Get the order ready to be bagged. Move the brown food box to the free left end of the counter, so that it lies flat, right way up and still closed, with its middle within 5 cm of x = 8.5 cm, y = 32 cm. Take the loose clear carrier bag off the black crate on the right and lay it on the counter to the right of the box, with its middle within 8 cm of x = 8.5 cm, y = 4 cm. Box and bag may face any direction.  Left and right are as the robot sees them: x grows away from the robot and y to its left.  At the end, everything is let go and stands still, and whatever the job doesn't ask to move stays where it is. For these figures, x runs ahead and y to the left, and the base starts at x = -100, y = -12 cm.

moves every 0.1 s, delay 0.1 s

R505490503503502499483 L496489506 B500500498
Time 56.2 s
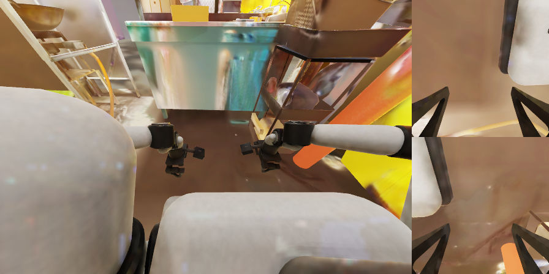C545 R565616323502600500504500600089e617527268 L474617317502600494500494400089e416528269

R509480506506504499483 L494478513
R513472509508506498491 L490469519
R515471510509507497500 L489469519502500501500e504473493
R514472508509506498500e496474485 L489470517e505474493
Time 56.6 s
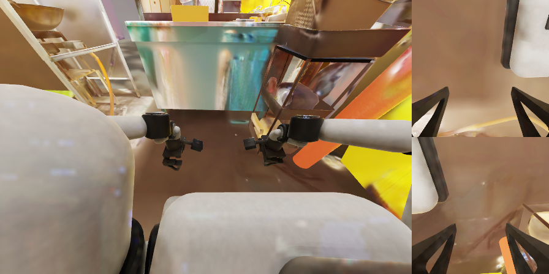C545 R568607326504600509511491599071e617522264 L471607322502600494500494400089e416523267

R514472508509506498500e495472485 L490468519
R516470511509506497500 L491468519
R515469512509506497500 L488470518501500500500
R515472508509507498500 L489470517
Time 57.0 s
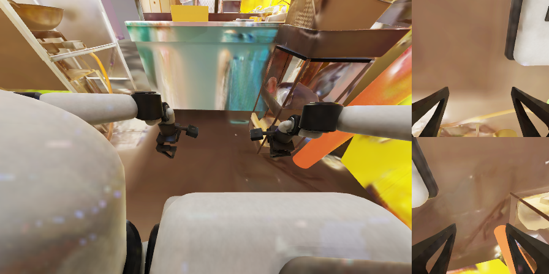C545 R574597329508598520518479596071e616514259 L466595329501600495499495400089e418515265

R513471508509506498500 L490469518501500500500
R514472507508506498500e494481484 L490469518e506484497
R514471508508506498500e492481484 L490470517501500500500e506485497
R514468510509506498500 L490469518
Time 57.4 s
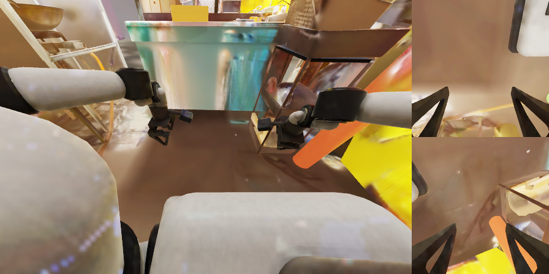C545 R578587331511595528525470592071e615509254 L461584335501600496501496400089e419511263

R512468510510505498500 L494469518501501500500
R514471506508506498500 L492469518
R512471505507506499500 L492470517501501500500
R511470505507506499500 L492469517
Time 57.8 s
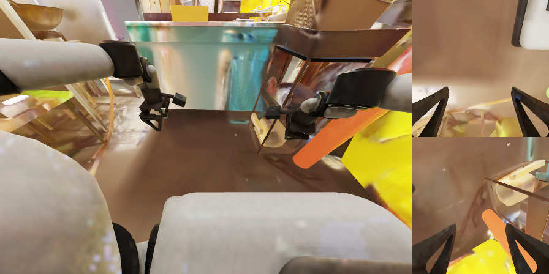C545 R583574336516591539531458585071e613504248 L457571343501600497501497400089e420507263

R512471503506506499500e492488485 L493469517501501501500
R511470503506506500500e491487484 L493468516
R511465506507505500500 L494467514e509488503
R507464507507504499500 L494466513502501500500e510486502
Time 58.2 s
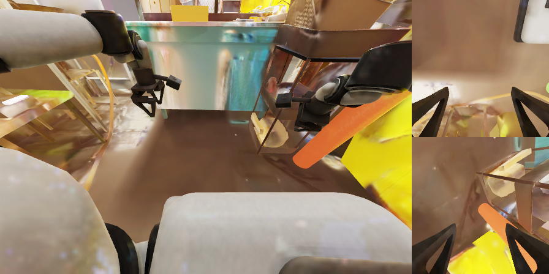C545 R588562337520587545538451578071e612501243 L453558349500600498501498400089e422505265

R510470502505505500500 L496464512
R511471500504506501500 L499465509
R511470499504506502500 L498465509
R511470499504505502500 L498464507
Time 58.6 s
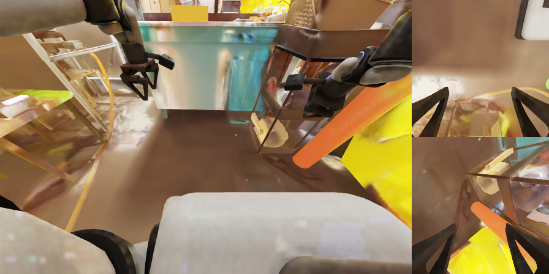C545 R591550338522584549543447573071e610499240 L451545353501600499501499400089e426500265

R511470498504505502500 L498463507e526472498
R511470498503506502500 L502460504
R510469498503506502500 L505456505503501501500
R509470497502505502500e493494490 L506456503502502501500
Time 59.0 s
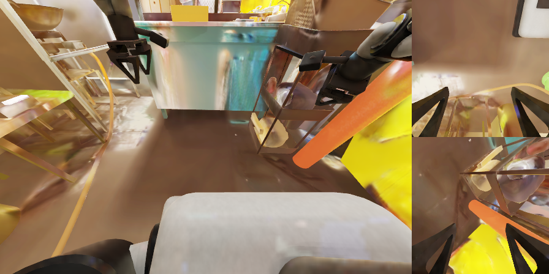C545 R594539338523583550550446568071e609497236 L449531355501600499502499400089e436491265

R509469497502504502500e492494490 L504460501
R507466498503504502500 L505457502
R504465499504503501500 L509454502503502502500
R507469498503504502500 L510453502503502503500
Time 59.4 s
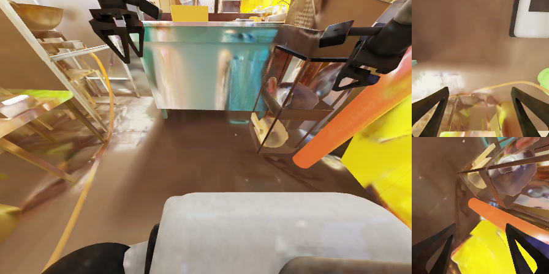C545 R598527337523583551556446563071e607495233 L447519354503600498503498400089e454481265

R508469497502504503500 L512452503503503503500
R508468497502504502500e500471496 L512454503503503503500e519467501
R505478498501503501500e502465496 L506469501497502501500e503463504
R504475498502503502500e503463497 L500469500495501500500e499461503
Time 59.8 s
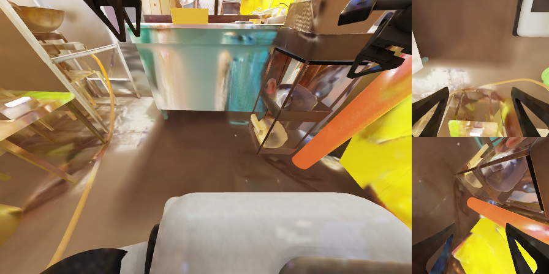C545 R601521336523582552561446558071e607494232 L451510355500600504500504400089e466479265

R505471497501503503500e504463497 L499463499498500501500e500459501
R505478497501503501500e505464498 L498472499496500500500e497461504
R507476496501504501500e505464497 L498470499495500500500e498460503
R507472495501504503500e504463496 L498464499498500501500e500459501
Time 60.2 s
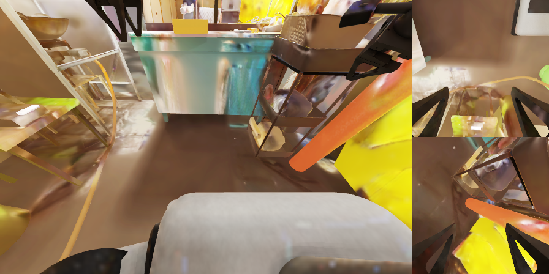C545 R602523336524581553563445555071e606495231 L451510355500600504500504400089e467479265

R505479497501503502500e504464497 L498473499496501500500e497461504
R508476497501503502500e504464496 L498470499495501500500e498461503
R508472496500504503500e504464496 L498463499496500500500e500460501
R508466496501505503500e504463496 L498460499499500501500e500459500
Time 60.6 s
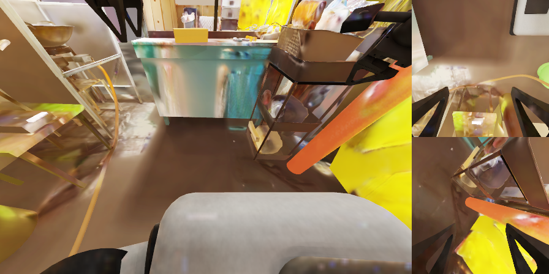C545 R603526335523582553567448552071e607495230 L451510355501600503500503400089e466479265

R506476497501503502500e504464496 L498470499496500500500e498461503
R506474497502503502500e504465495 L498467499495500500500e499460502
R508470496502504503500e504464495 L498463499499500501500e500459501
R507478497501503502500e504465496 L498471499496500500500e498461503
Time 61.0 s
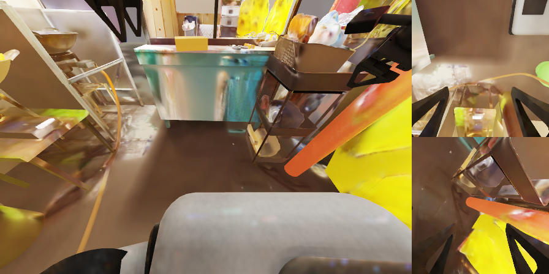C545 R605527334522582553571449548071e607496229 L451510355501600504500504400089e466479265

R507475497501503502500e504464496 L498468499495500500500e499460503
R507471496501504503500e504464496 L499463499499500501500e500459501
R506477497501503502500e504464496 L498472499496501501500e498461503
R507476497501503502500e504464496 L498469499495501500500e499460503
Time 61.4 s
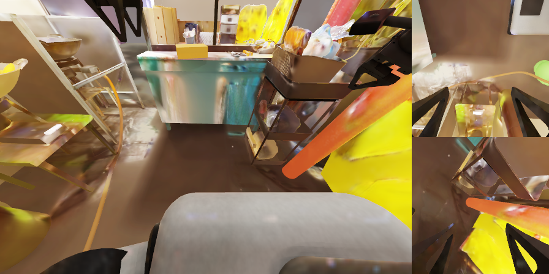C545 R607528333523581554574449544071e607496228 L450510355500600504500504400089e466479265

R507473496501504503500e504464496 L499464499498500501500e500459501
R507476498502503501500e504464496 L498472499496500500500e497461503
R507476497501503501500e504464496 L498469499496500500500e498460503
R507473495500504503500e503463496 L498463499496500500500e500459501
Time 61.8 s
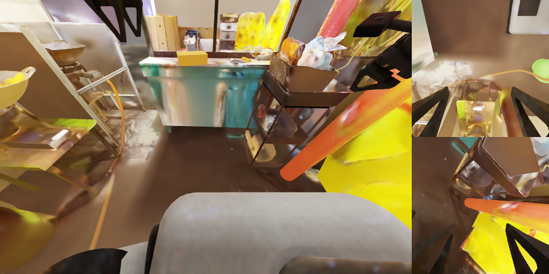C545 R609531332523581554577451541071e607497227 L450510355500600503500503400089e466479265

R508465496502505503500e503463496 L498460499499500501500e500459500
R506475498502503502500e504464496 L498470499496500500500e498460503
R505477497501503502500e504464496 L498467499495501500500e499460502
R507472496501504503500e503463496 L498462499499500501500e500459501
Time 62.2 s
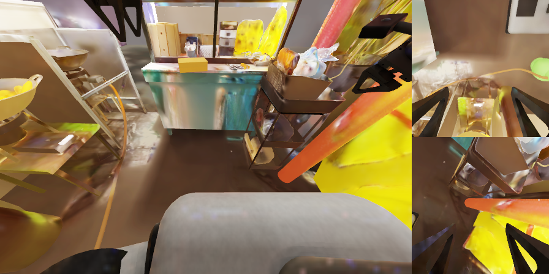C545 R612532332523580555580453536071e607498226 L450510354500600504500504400089e466479265

R505478497501503502500e503464496 L498470499496500500500e498460503
R507475497501503501500e503464495 L498468499495500500500e499460502
R507472495501503503500e503463495 L498463499498500501500e500459501
R505476497502503502500e504464495 L498472499496501500500e497461503
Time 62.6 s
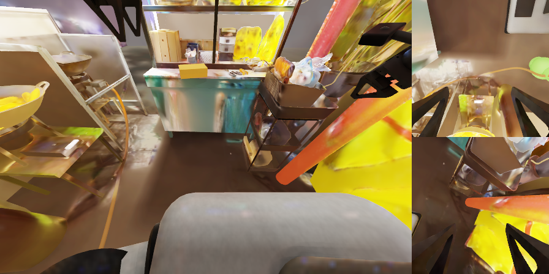C545 R613534331522581554583455533071e607498225 L450510354500600504500504400089e466479265

R506475497502503502500e504464496 L498469499495501500500e498460503
R506472496500503503500e503462497 L499463499498500501500e500459501
R504478498501502502500e502463497 L499472499496500500500e498461503
R504477497501503502500e502463496 L498469499495500500500e498460503
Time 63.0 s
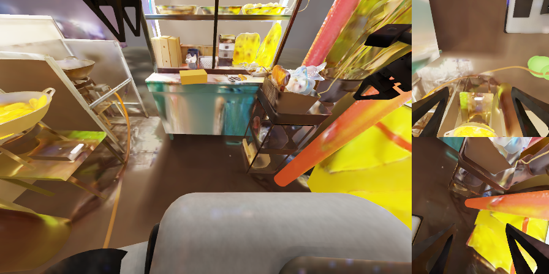C545 R615535331523580556585456529071e608499224 L450510354501600504500504400089e466479265

R507471495501504503500e502462496 L498463499496501500500e500459501
R508464496502504503500e502462496 L498459499499500501500e500459500
R508476497501504502500e502463496 L498470499496500500500e498460503
R504493496e502472498 L498481499495500500500e498470503
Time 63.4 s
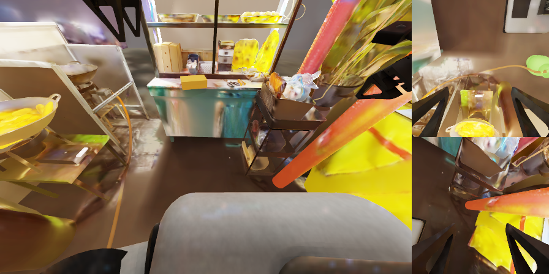C545 R618535330523578557587457523071e608500223 L450510354501600504500504400089e466479265

R500501497e501482499 L498490499496500500500e498481503
R501497498 L498497499496500501500
R501498499
R500500498
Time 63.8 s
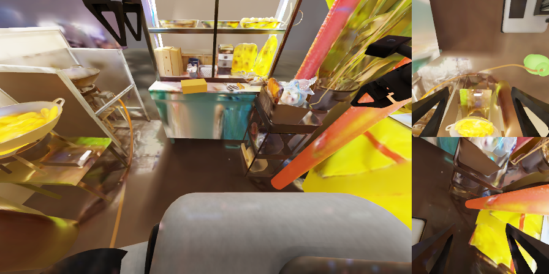C545 R618541329523580556588458523071e608501223 L450513354501600501500501400089e466479265

hold
hold
hold
hold
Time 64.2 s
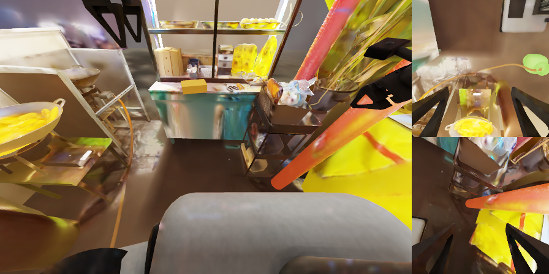C545 R618541329523580556588458523071e608501223 L449513354500600500500500400089e466479266

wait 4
B505501498
B510502496
B514503495
B517505494
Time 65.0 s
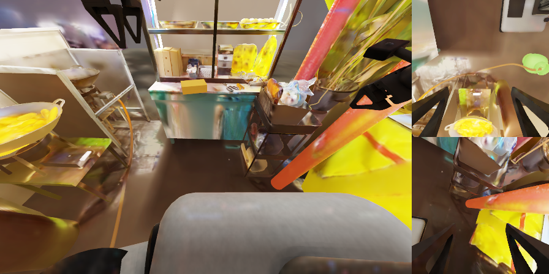C545 R618542329523580556588459523071e608501223 L449513354500600500500500400089e465479266

B518505494
B519506494
B519506494
B519506494
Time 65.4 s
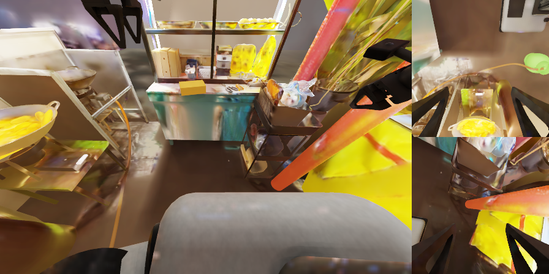C545 R618542329523580556588459523071e608501222 L449513354500600500500500400089e466479266

B519506494
B519506494
B519505494
B518505494
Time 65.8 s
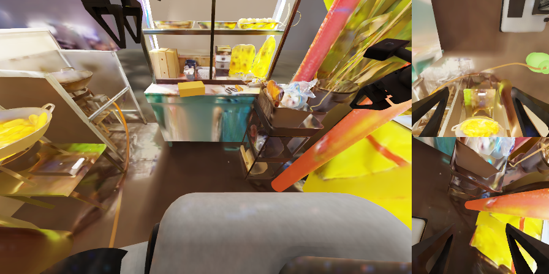C545 R618542329523580556588459523071e608501222 L449513354500600500500500400089e466479266

B518505494
B518506494
B519506493
B519506493
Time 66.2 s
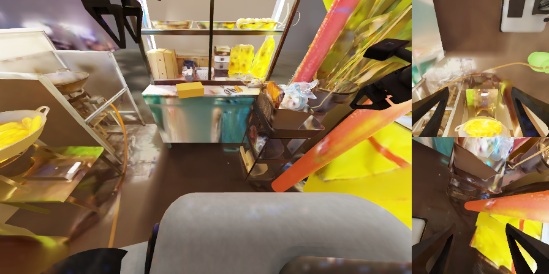C545 R618542329523580556588459523071e608501223 L449513354500600500500500400089e466479266

B519506494
B519505494
B518505494
B518505494
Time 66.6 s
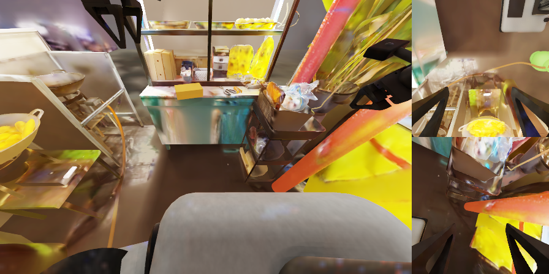C545 R618542329523580556588459523071e608501222 L449513354500600500500500400089e466479266

B518506494
B519506494
B519506494
B519506494
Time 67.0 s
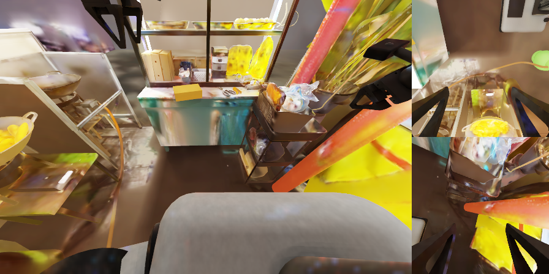C545 R618542329523580556588459523071e608501222 L449513354500600500500500400089e466479266

B519506494
B519506493
B518505493
B518505494
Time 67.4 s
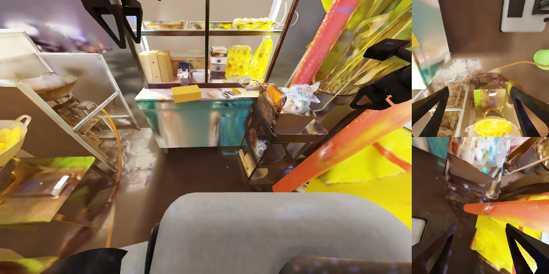C545 R618542329523580556588459523071e608501223 L449513354500600500500500400089e466479266

B518505494
B519506494
B519506494
B519506494
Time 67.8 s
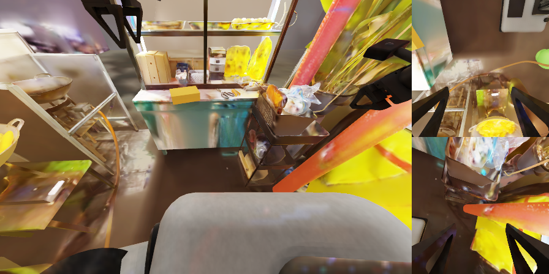C545 R618542329523580556588459523071e608501222 L449513354500600500500500400089e466479266

B519506494
B518506494
B518506494
B518506494
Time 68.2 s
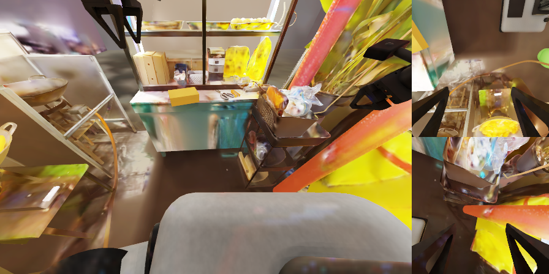C545 R618542329523580556588459523071e608501223 L449513354500600500500500400089e466479266

B519505494
B519505493
B519505493
B519506494
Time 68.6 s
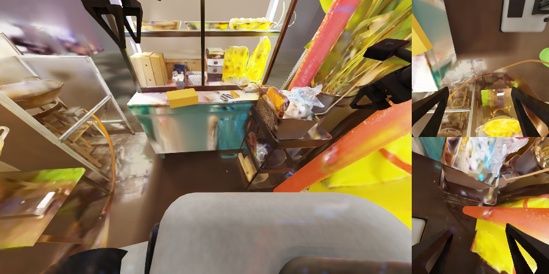C545 R618542329523580556588459523071e608501223 L449513354500600500500500400089e465479266

B518506494
B518506494
B518506494
B518506494
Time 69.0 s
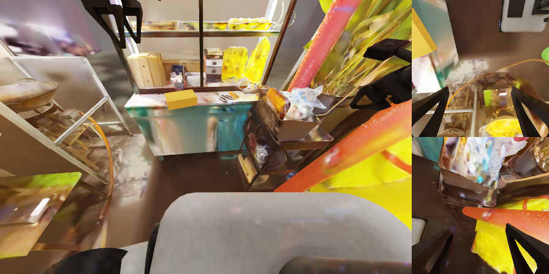C545 R618542329523580556588459523071e608501223 L449513354500600500500500400089e466479266

B519506494
B519505494
B519505494
B519505494
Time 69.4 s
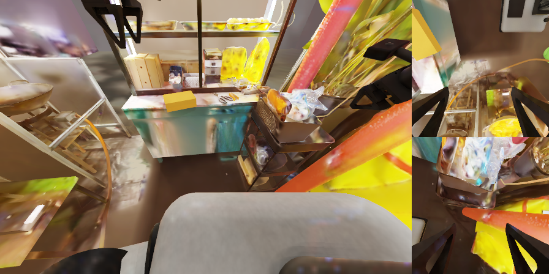C545 R618542329523580556588459523071e608501222 L449513354500600500500500400089e465479266

B518506494
B518506493
B518506493
B518506494
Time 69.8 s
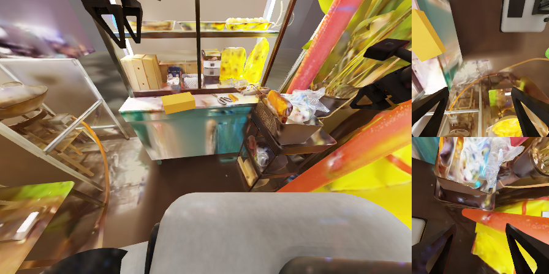C545 R618542329523580556588459523071e608501223 L449513354500600500500500400089e466479266

B519506494
B519506494
B519506494
B518505494
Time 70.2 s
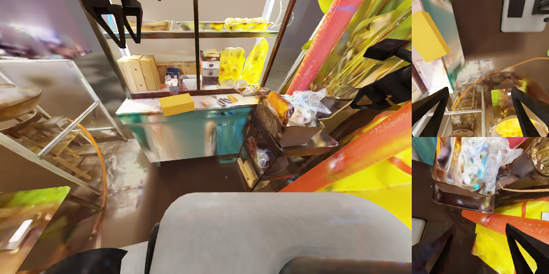C545 R618542329523580556588459523071e608501222 L449513354500600500500500400089e466479266

B518505494
B518505494
B518506493
B519506494
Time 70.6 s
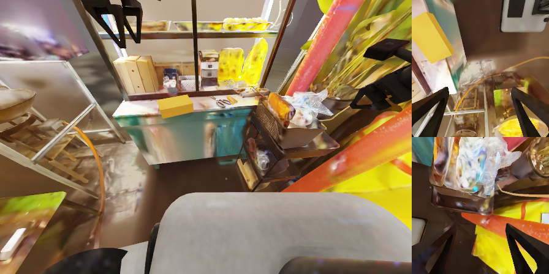C545 R618542329523580556588459523071e608501223 L449513354500600500500500400089e466479266

B519506494
B519506494
B518506494
B518506494
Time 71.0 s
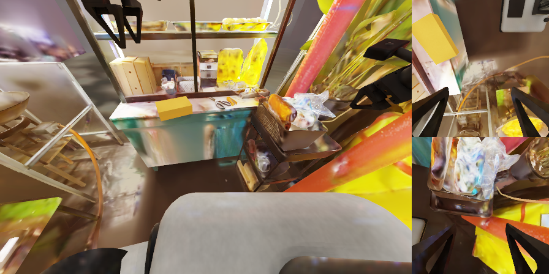C545 R618542329523580556588459523071e608501222 L449513354500600500500500400089e466479266

B518506493
B518505494
B519505494
B519505494
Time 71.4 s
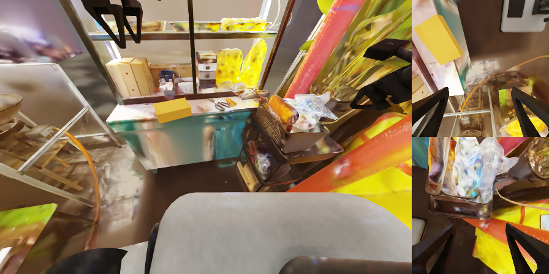C545 R618542329523580556588459523071e608501223 L449513354500600500500500400089e466479266

B519506494
B518506494
B518506493
B518506494
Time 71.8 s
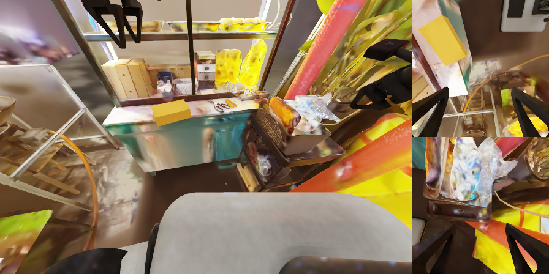C545 R618542329523580556588459523071e608501223 L449513354500600500500500400089e466479266

B518505494
B519505494
B519505494
B519505494
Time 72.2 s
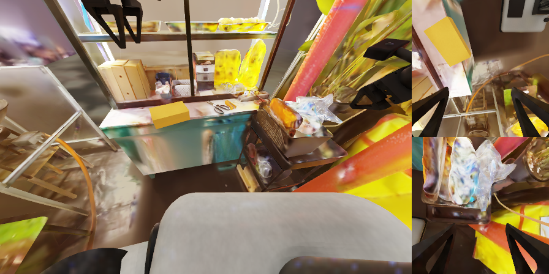C545 R618542329523580556588459523071e608501222 L449513354500600500500500400089e466479266

B518505493
B518505494
B518505494
B518505494
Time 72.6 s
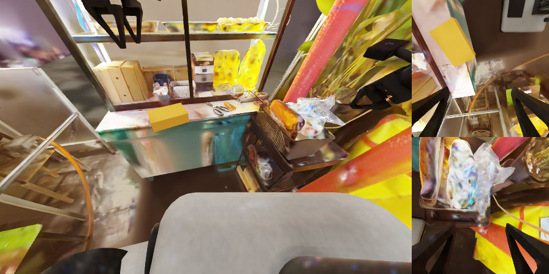C545 R618542329523580556588459523071e608501223 L449513354500600500500500400089e466479266

B519505494
B519505494
B519505493
B519505493
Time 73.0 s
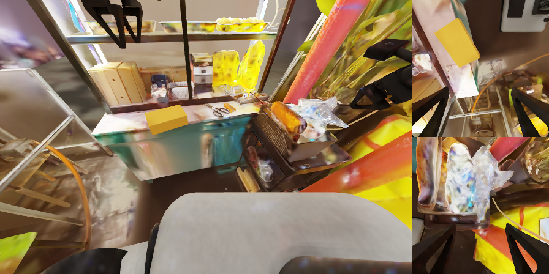C545 R618542329523580556588459523071e608501222 L449513354500600500500500400089e466479266

B519505494
B518504494
B518504494
B518504494
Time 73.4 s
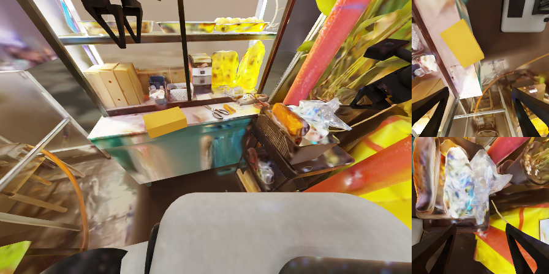C545 R618542329523580556588459523071e608501223 L449513354500600500500500400089e466479266

B519504494
B519504494
B519504494
B514502496
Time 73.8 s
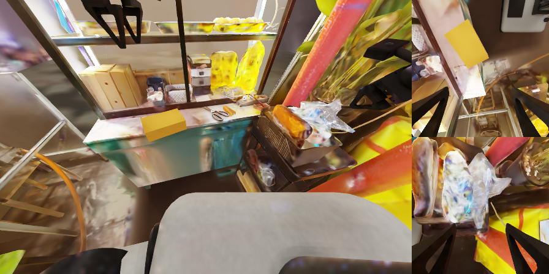C545 R618542329523580556588459523071e608501222 L449513354500600500500500400089e466479265

B509501497
B505500499
hold
hold
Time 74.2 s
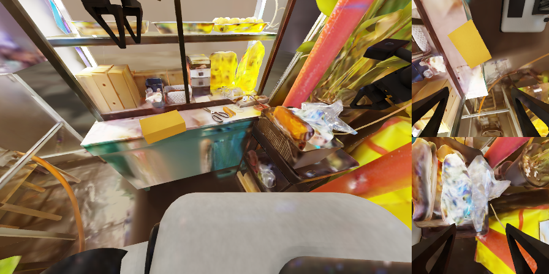C545 R618542329523580556588459523071e608501222 L449513354500600500500500400089e466479266

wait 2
L500502500e499499501
L500514500497500500500e497500503
L499530499492500500500e493503507
L499546499489500500500e489506512
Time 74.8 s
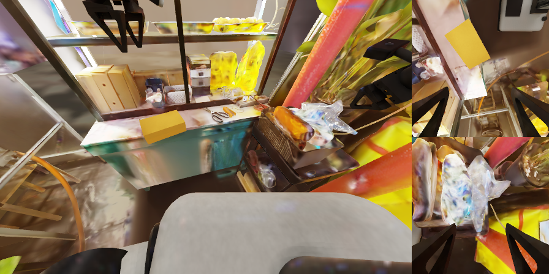C545 R618542329523580556588459523071e608501222 L450519353499600495499495400089e464480267

L499559495486500501500e486508514
L502566492485501502500e484510515
L506567490485504503500e483512517
L508567489486506504500e481514517
